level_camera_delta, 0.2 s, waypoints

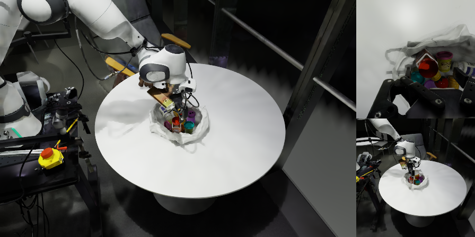R -14 773 795, 0 100 -1, -63 0 78, 80. Camera 901, 0 70 71, 100 0 0

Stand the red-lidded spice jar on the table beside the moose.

R504501500500500500499
